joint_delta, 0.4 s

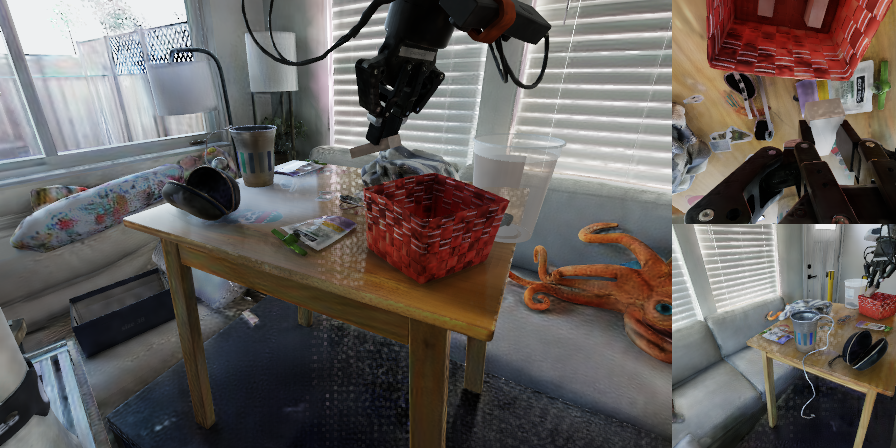R joints -5 -7 -17 -115 16 99 -111, 470 -122 153, -3 34 -94, -100 7 6, 25. Camera 102 -429 226, 62 68 -39, 73 -68 -2

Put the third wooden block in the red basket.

R470498479491461561546476
